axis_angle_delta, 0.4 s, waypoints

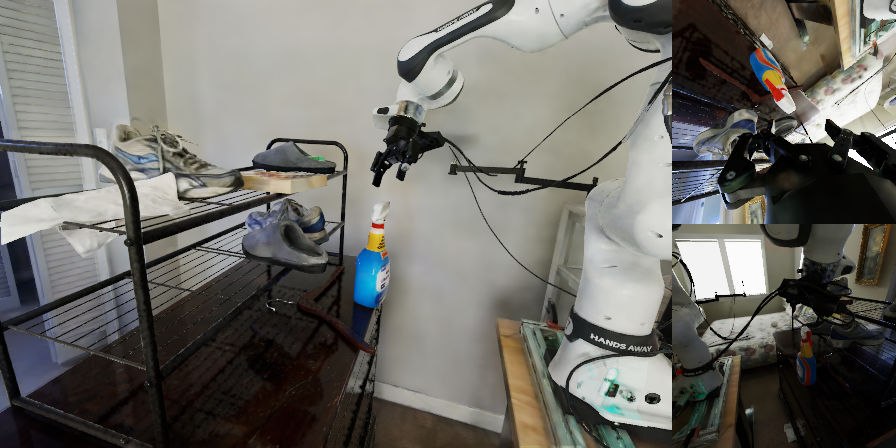R 455 -132 318, 7 56 -83, -76 57 32, 88. Camera 287 674 436, 33 -90 -27, -93 -36 5

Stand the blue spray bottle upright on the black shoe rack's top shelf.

position: 0.6 -0.2 -1.0; rotation: 0.23 -0.66 0.72 29.5
